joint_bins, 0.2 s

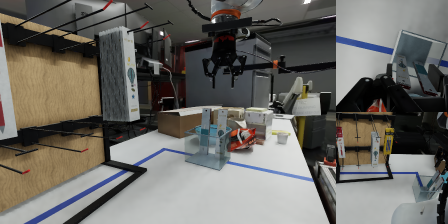R joints -15 -20 -16 -144 1 119 47, 349 -188 273, -4 15 -99, 98 21 -1, 53. Camera 191 398 267, 54 -83 -13, -84 -54 -2

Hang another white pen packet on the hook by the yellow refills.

126 139 125 129 134 139 135 156
